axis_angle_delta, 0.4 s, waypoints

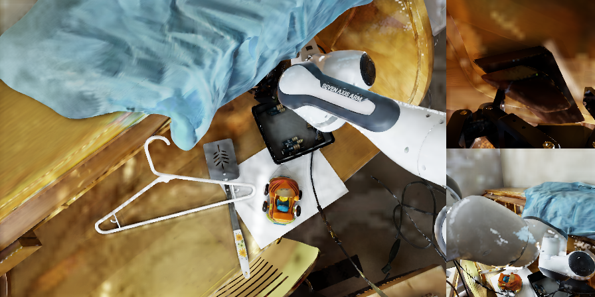R 770 -54 27, 49 47 -73, -73 68 -5, 81. Camera 401 183 968, 21 -8 -97, -36 -93 0

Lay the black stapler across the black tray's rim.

position: 0.3 -0.1 -1.1; rotation: 0.04 -0.85 -0.53 0.3; gripper: 8.1
